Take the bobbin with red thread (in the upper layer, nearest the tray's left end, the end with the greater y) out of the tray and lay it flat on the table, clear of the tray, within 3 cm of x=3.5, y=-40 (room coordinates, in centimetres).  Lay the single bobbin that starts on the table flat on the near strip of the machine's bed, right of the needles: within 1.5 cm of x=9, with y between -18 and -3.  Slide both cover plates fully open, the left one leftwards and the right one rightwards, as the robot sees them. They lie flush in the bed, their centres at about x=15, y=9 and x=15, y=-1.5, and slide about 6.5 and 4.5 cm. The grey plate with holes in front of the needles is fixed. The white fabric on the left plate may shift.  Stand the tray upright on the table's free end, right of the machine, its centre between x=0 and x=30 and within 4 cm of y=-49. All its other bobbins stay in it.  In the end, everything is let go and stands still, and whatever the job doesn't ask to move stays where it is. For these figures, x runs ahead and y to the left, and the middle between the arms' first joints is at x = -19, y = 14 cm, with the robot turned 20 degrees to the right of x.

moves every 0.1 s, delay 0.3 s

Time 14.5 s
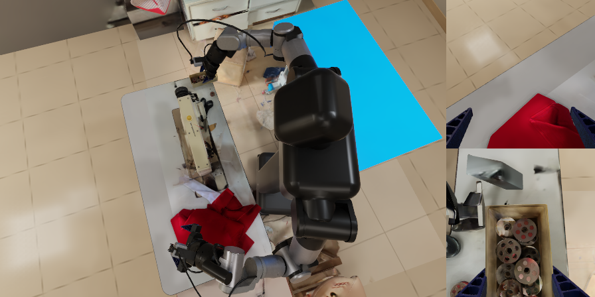C574 R465766424446582482469500595061e558685412 L451733217423560523530502595103e562718202

R493506500
R493505499
R494504499
R495503499
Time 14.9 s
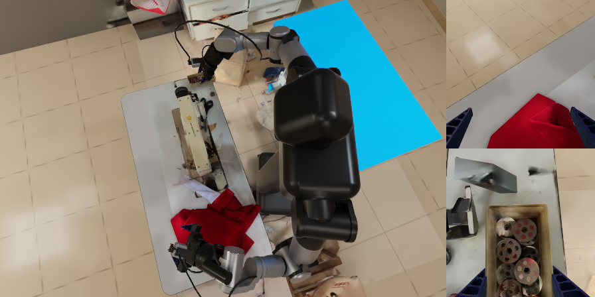C574 R462769425446582483470500595061e555687411 L451733217423560523530502595103e562718202

R495503500
R495503500
R496503499
R497502499
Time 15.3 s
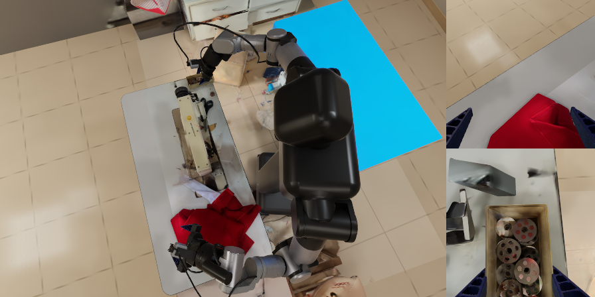C574 R460772425446582483470500595061e552689409 L451733217423560523530502595103e562718202

R497502499
R496501500
R496501499
R497501499
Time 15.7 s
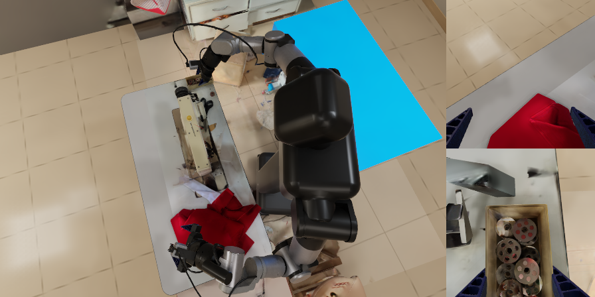C574 R459773424446582483470500595061e550690408 L451733217423560523530502595103e562718202

R497502499
R497502500
R497501500
R497501499
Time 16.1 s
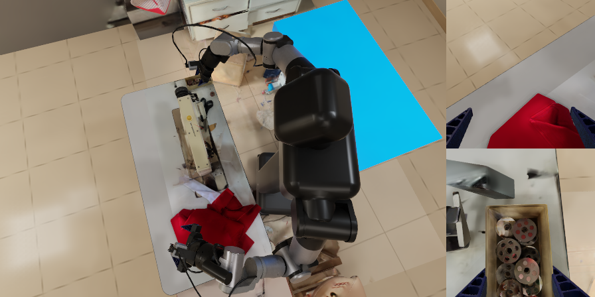C574 R458774424446582483470500595061e549690407 L451733217423560523530502595103e562718202

R497501499
R497501499
R497501499
R498501499
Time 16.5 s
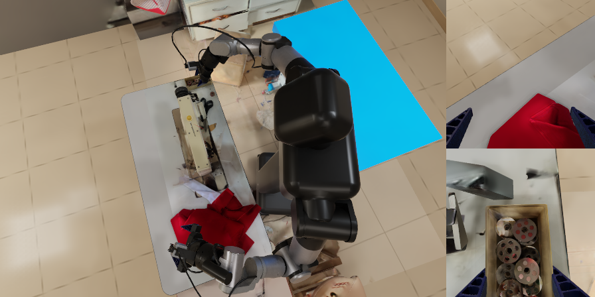C574 R457776424446582483470500595061e547691406 L451733217423560523530502595103e562718202

hold
hold
hold
hold
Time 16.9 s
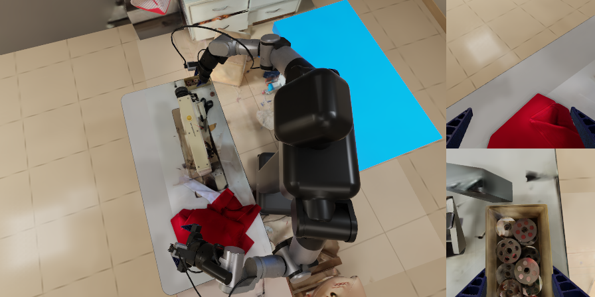C574 R456776424445582483470500595061e546691406 L451733217423560523530502595103e562718202

R500500499500499500514
R500500499500499500509
R500500499500500500507
hold
hold
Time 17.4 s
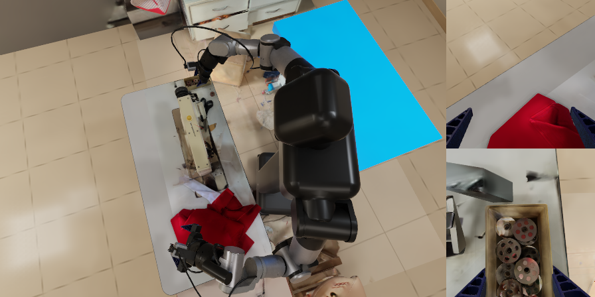C574 R456776424446582483470500595066e546691406 L451733217423560523530502595103e562718202

hold
R499494501
R499488501
R499485500
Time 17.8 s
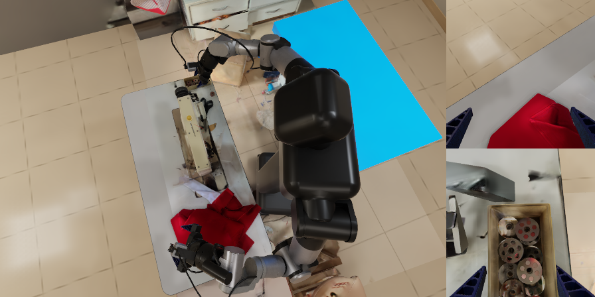C574 R456776424446582483470500595070e546691406 L451733217423560523530502595103e562718202

R499485499
R499486498
R499489499
R499493499499508499500
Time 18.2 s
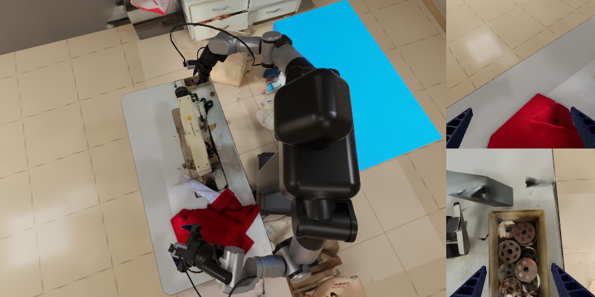C574 R456771424445582483470500595070e547689408 L451733217423560523530502595103e562718202

R498495498499516498500
R498496495500516498500
R497497494500516498500
R497498495500515498500
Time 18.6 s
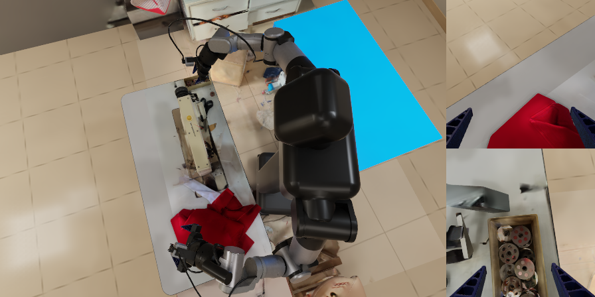C574 R455767425445583488479501598070e549687409 L451733217423560523530502595103e562718202

R497498494500513499500
R497498495500510499500
R498499495500509499500
R497499496500510499500
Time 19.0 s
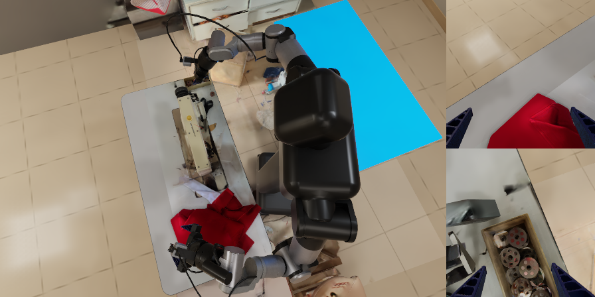C574 R454766424446584501504501600070e551685411 L451733217423560523530502595103e562718202

R498500494500510499500
R498500495500507499500
R498500495500507499500
R498500497500510499500
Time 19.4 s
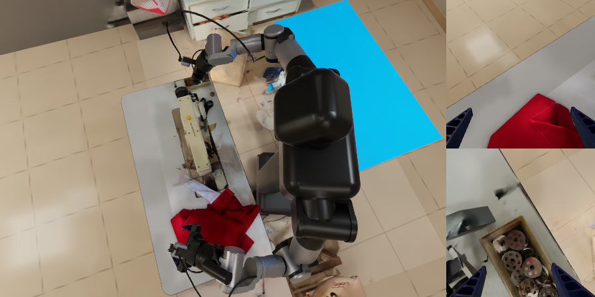C574 R453766423448585510520501598070e549685410 L451733217423560523530502595103e562718202

R497500495499510499500
R498500496499507499500
R498499497500507499500
R499500497500510499500
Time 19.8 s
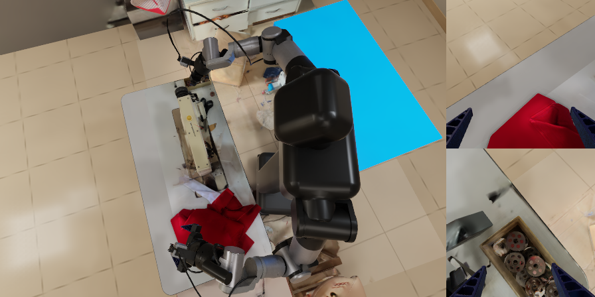C574 R453766422451586517533500594070e547686409 L451733217423560523530502595103e562718202

R497500495500510499500
R498500496500507499500
R499500498
hold
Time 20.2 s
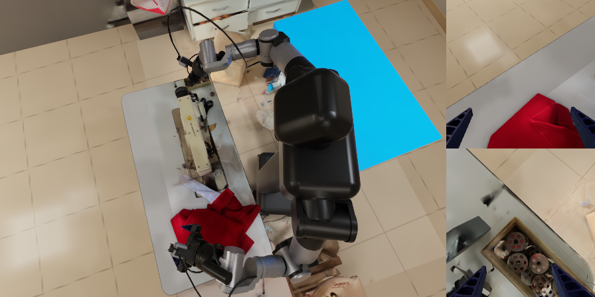C574 R452766421455586523546500589070e545687407 L451733217423560523530502595103e562718202

hold
hold
R499501500500500500460
R498503501500501500460
